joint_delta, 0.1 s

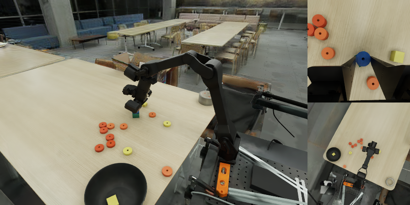R joints -16 113 89 -47 -4 -11, 436 -117 41, 34 -3 -94, -8 -100 0, 31. Camera 159 538 515, 23 -82 -52, -96 -27 0

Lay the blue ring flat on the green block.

R500500500501500500511
